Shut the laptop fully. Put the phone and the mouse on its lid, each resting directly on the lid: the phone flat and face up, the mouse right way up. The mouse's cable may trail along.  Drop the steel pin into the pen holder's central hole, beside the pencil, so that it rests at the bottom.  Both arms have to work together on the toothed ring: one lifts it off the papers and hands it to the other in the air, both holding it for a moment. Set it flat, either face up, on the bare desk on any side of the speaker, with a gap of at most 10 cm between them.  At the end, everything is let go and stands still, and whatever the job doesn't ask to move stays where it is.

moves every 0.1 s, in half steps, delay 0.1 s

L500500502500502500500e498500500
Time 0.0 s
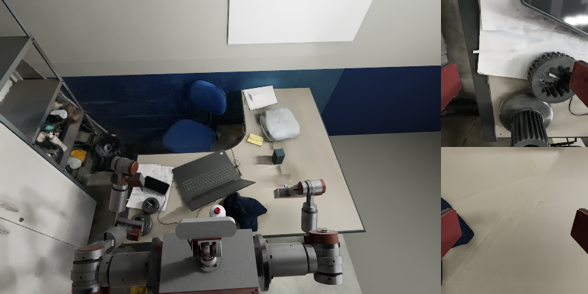C555 R587826389497596529600502503084e608814316 L375822399499600502600501503084e371801338

L500496508502510502500e490496502
L504492516504522501500e480494504
L505490521507534503500e473490506
L508490525509542502500e466488505
L512492526507550505500e459484507
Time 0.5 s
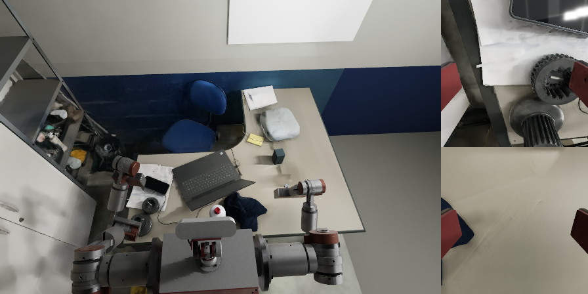C555 R587826389497596529600502503084e608814316 L377821403499600507598503481084e367799339

L516492527507556505500e453480509
L520494524507562505500e450478507
L520498518506566507500e446474506
L523504511503570505500e444472506
L525508503501572506500e444468504
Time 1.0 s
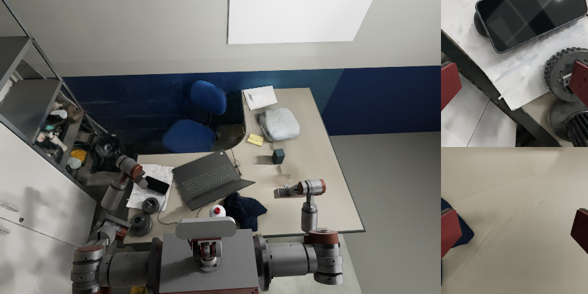C555 R587826389497596529600502503084e608814316 L384821410501599514564510424084e353793341

L525512494499570506500e443466503
L523516485499570504500e443466503
L519520475497570503500e444464498
L515526468494566501500e447462500
L512528462492560500500e451462499
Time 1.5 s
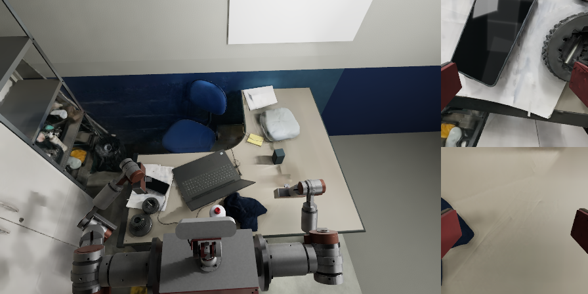C555 R587826389497596529600502503084e608814316 L390826406505599510507510401084e340785341

L509528457492558500500e454464498
L504526456491552498500e458466497
L502524454491544496500e464468496
L500522455491538496500e468470495
L497518460491532498500e472474496
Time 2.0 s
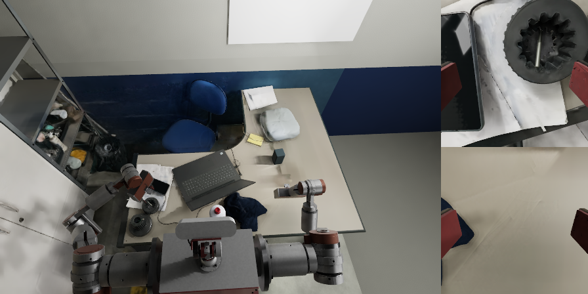C555 R587826389497596529600502503084e608814316 L393834394510599498457503410084e329776340

L495512468493526497500e479478497
L495508477495518497500e483484496
L497504486498508498500e489490496
L497500495e496496499
L498498498
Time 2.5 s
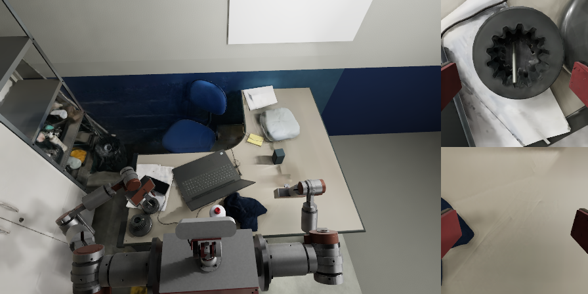C555 R587826389497596529600502503084e608814316 L393838388511599492441500419084e325772340

hold
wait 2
L500500498500500500460
L502504498500500500460
L502508500500498500460
L502512500500498500463e512524491
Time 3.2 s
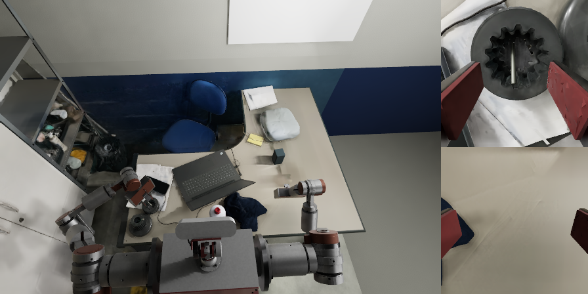C555 R587826389497596529600502503084e608814316 L393838388511599492441500419041e325773339

L502512500500500500479e514528491
L503512497500500500493
L502512498
Re513496501 L502512500
Re515496501 L504514499500498500500
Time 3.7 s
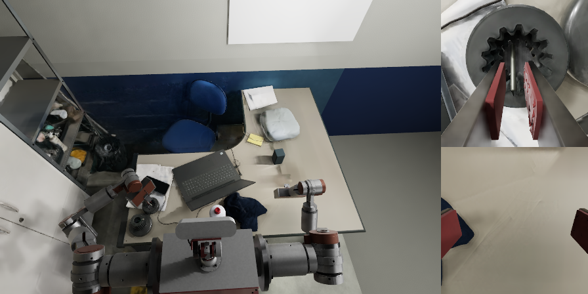C555 R587826389498596529600502503084e608814316 L393841388511599492442500419013e327777337

L503516497e510520492
L503520497e512522489
L503524497
L503524497
L503522497
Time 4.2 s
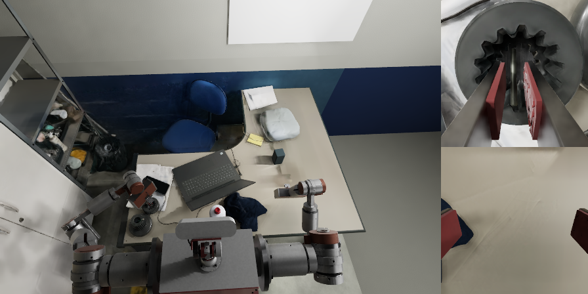C555 R588826389498596529600501503084e609813316 L394846387511599492443500418013e328780336

L502518500
L502516500
L502508498e507512494
Re511496502 Le505510495
Re511496502 L500500500500500500487
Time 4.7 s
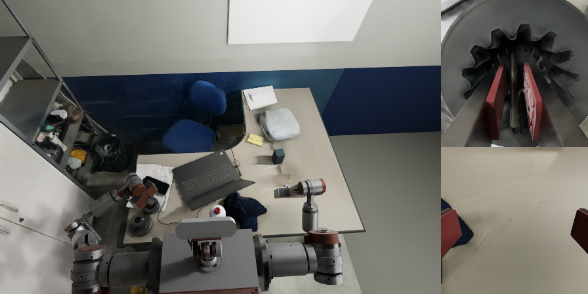C555 R587826389498596529600502503084e610813316 L394850387511599492443500418013e330783334

L500500500500500500487
hold
hold
hold
R475492499500494500460 L498488502
R450482497498488500460 L497474503
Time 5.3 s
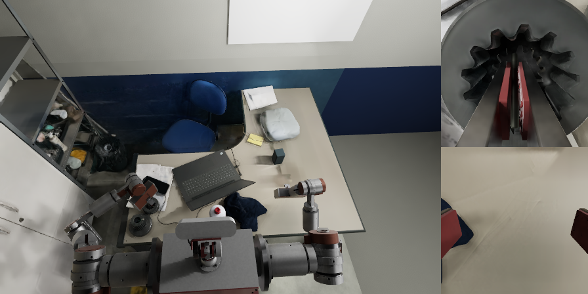C555 R587826389497596529600501504074e610813317 L395850387511599492442500418004e330783335

R427472496498482498477 L493458497494488501497
R413466495498478498492 L490448490491478504497
R405466497498478498500 L487440480485464507497
R401468496500478498500 L486436472479450509497
R396474495500480500500 L486444472478446511497
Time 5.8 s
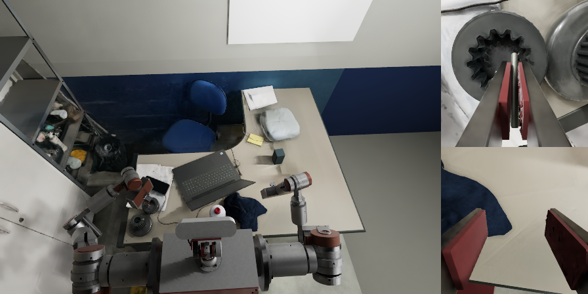C555 R562817387493596526597500524043e597810331 L391835383510598483469487406004e330779338

R396480495498480500500e447482545 L485454471476442513497
R398486494498482500500e450482540 L488466472475440518497
R401490496500484500500 L488476476474442520497
R417492496500486500500 L488482476474442522497
R436494496500488500500 L490484476475442524497
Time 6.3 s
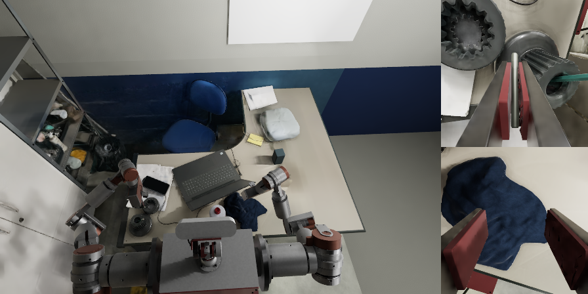C555 R538814386489597523592501538043e583807339 L388827376507594467524466409004e332778342

R467498497 L490486476475444526497
R492500500 L488488476476446528497
L488488476476448532497
Re512494510 L491490477477448534497e505492511
Re515494511 L491492477477448536497e502490510
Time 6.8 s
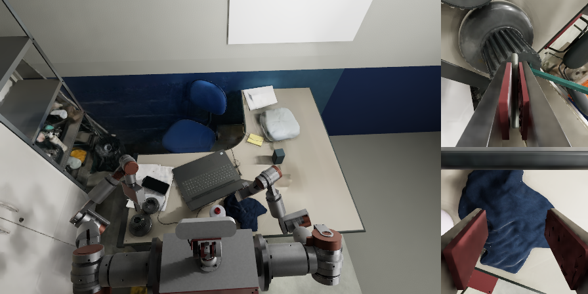C555 R531814386488597523591501542043e578806341 L385823369505586449576464447004e335778344

L487492476478450538497
L488494476478454538497
L491496477478454540497
L492496481483464533497
L493496485487474525497e489484505
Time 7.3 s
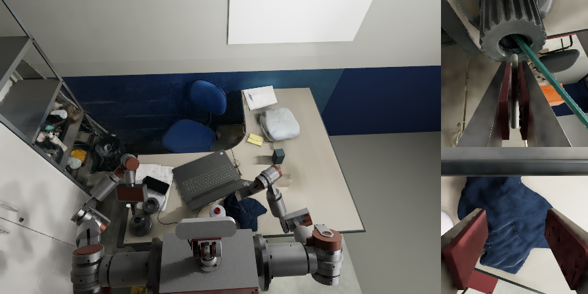C555 R532814386488597523591501542043e580806342 L382822363503575434599491495004e336777346

Re510494510 L496498493495486513497e487482505
Re510494510
hold
hold
hold
